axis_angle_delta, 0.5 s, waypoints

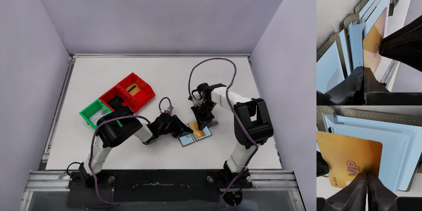R 249 -202 31, -8 18 -98, 36 -91 -20, 0. L 234 -151 22, 34 -85 -40, 16 -36 92, 2. Camera -166 12 948, 51 0 -86, 0 -100 0

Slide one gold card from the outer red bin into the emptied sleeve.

right position: 0.7 -1.0 1.0; rotation: 0.84 0.55 -0.02 1.0
left position: -0.2 0.1 0.5; rotation: -0.83 -0.56 -0.03 0.3; gripper: 0.0
